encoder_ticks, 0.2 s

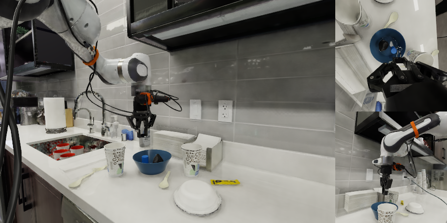R joints 16 24 3 -89 -2 113 -57, 644 211 167, 0 0 -100, -98 22 0, 32. Camera 186 -356 342, 74 67 -10, 67 -74 0
2226,2323,2085,1035,2026,3334,1401,32

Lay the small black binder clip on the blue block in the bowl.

2223,2342,2082,1028,2027,3362,1396,0
